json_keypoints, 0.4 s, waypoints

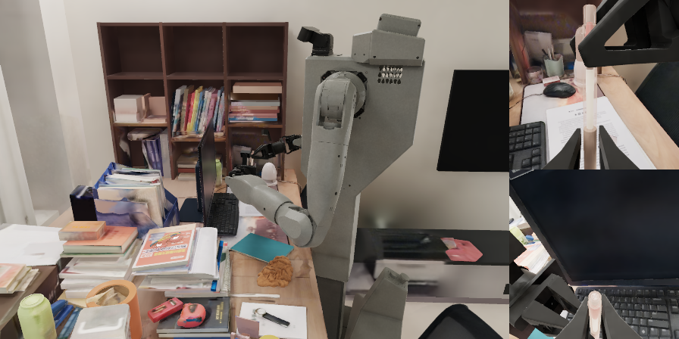R 426 -131 306, 73 65 -21, 58 -75 -32, 9. L 424 -98 245, 9 -98 -16, -100 -10 1, 15. Camera -221 1412 849, 36 -87 -34, -92 -38 0
{"right": {"points": [338.1, -208.9, 331.7, 417.4, -120.1, 310.9, 434.3, -142.1, 301.5]}, "left": {"points": [413.2, 19.4, 265.1, 407.3, -100.1, 245.4, 441.6, -96.8, 245.2]}}

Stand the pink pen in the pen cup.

{"right": {"points": [337.5, -207.9, 331.2, 419.5, -122.5, 308.9, 431.0, -137.6, 302.5]}, "left": {"points": [411.3, 32.8, 266.5, 393.8, -87.9, 247.4, 451.5, -82.3, 247.2]}}
